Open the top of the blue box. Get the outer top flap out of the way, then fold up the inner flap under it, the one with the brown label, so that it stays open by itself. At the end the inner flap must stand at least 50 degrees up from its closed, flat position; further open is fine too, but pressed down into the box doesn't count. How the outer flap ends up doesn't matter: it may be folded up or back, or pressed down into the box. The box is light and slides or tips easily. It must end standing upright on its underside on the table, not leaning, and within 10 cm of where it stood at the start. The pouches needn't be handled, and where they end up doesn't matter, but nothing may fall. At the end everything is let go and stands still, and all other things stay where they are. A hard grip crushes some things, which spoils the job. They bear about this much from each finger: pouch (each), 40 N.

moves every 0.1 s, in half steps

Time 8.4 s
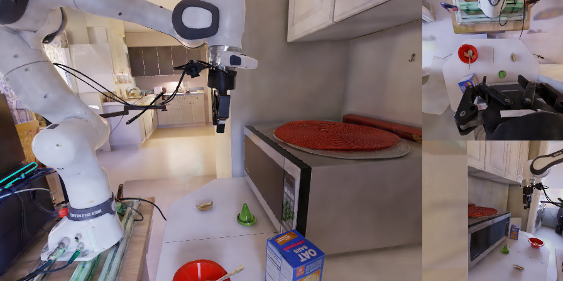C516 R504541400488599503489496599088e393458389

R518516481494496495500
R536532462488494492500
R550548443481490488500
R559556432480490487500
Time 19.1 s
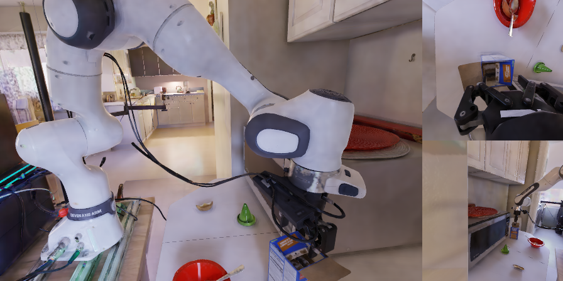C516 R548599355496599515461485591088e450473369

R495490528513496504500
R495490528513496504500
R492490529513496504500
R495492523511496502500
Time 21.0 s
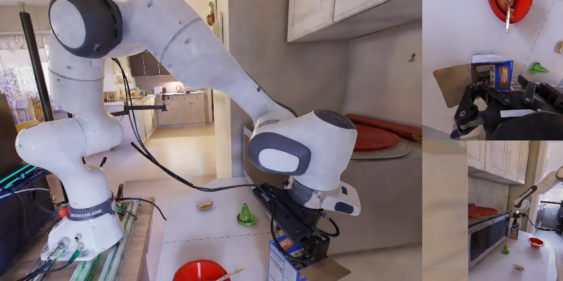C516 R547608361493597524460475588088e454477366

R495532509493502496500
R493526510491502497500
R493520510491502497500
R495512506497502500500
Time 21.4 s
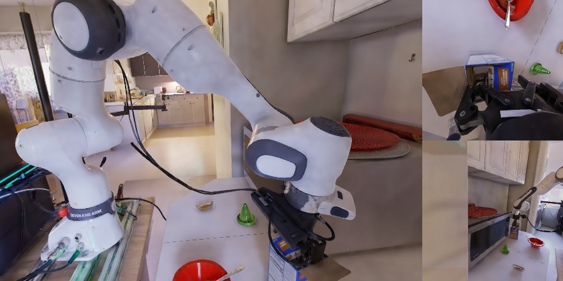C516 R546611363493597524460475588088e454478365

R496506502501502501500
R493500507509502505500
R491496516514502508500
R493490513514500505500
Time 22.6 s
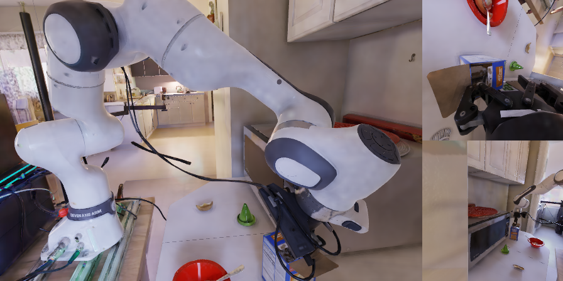C516 R542601367480582553465443575088e456483358

R506472508536498514500
R505470513534498516500
R505468515533500514500
R499462527523500511500
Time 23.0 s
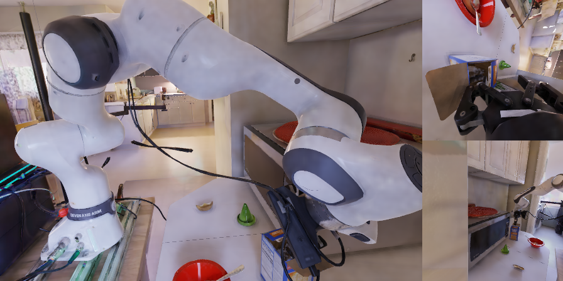C516 R542595369474570567469428563088e458488353

R495458534513500507500
R486462547
R478464556
R465470566490502502500
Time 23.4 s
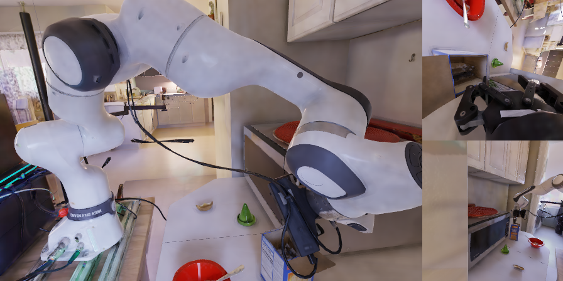C516 R542589376473565571469424557088e458488353

R453476571483502501500
R458488554480504501500
R464480532470506497500
R475470512464508494500
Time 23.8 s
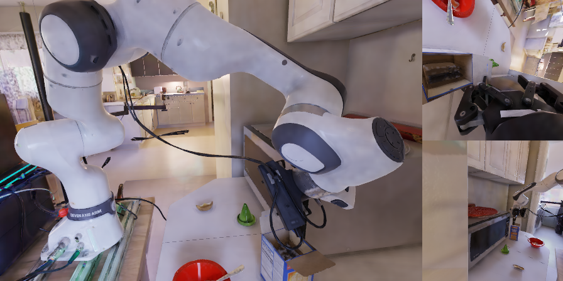C516 R539585384473568568467427560088e454480359

R484446493459510489500
R489426479454508487500
R489444479462508491500
R484470482469506495500
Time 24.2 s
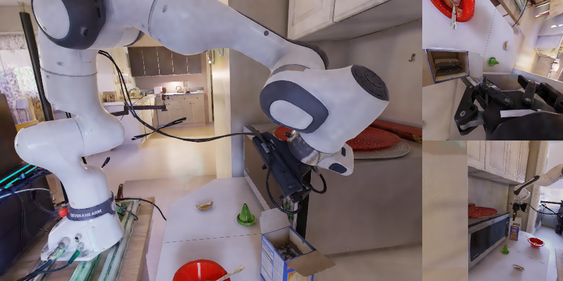C516 R540574384478578559464437569088e447472366

R482502484477506498500
R484522485482506502500
R487526485484504502500
R488524483484504502500
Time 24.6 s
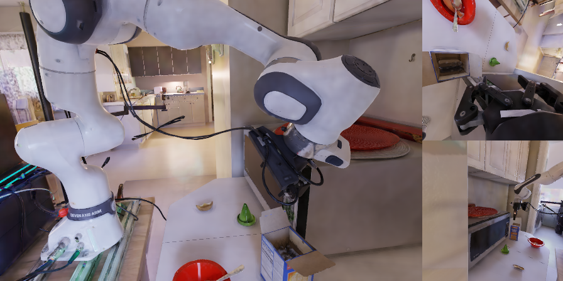C516 R539573383479580557464440571088e445470368

R491516486487504502500
R493506493490502502500
R496498496494502500500
R499496499
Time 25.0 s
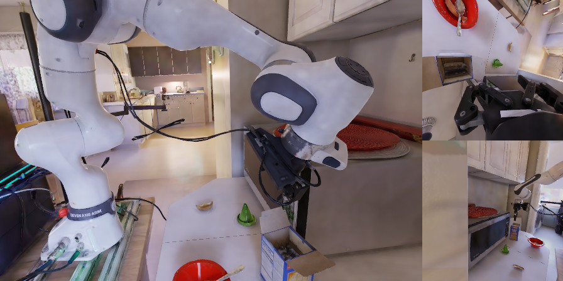C516 R538575382480582553466444575088e444469370

hold
hold
hold
hold
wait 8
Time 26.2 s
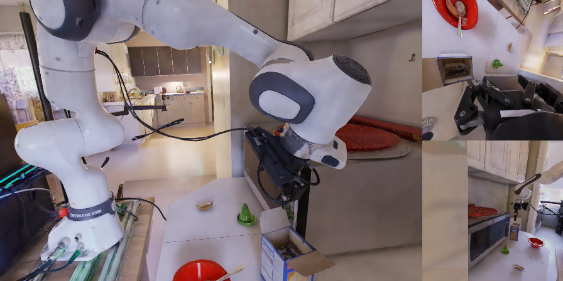C516 R537575382480583552466444575088e444469370

hold
R503498500
R503496500
R503496500
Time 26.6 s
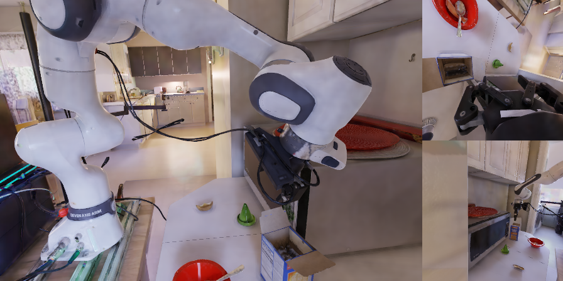C516 R537576382480583552466444575088e444469370

R503496500
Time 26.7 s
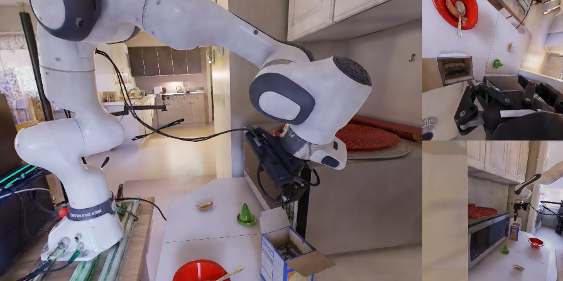C516 R537575382480583552466444575088e444469370

done
